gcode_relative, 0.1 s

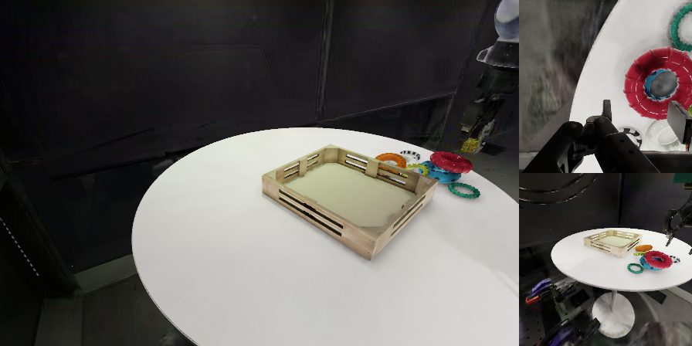R 558 -223 109, 7 11 -99, -2 99 10, 54. Camera 289 558 369, 76 -42 -49, -50 -87 -4

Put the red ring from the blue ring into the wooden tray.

G91 G1 X-0.2 Y1.5 Z-5.0
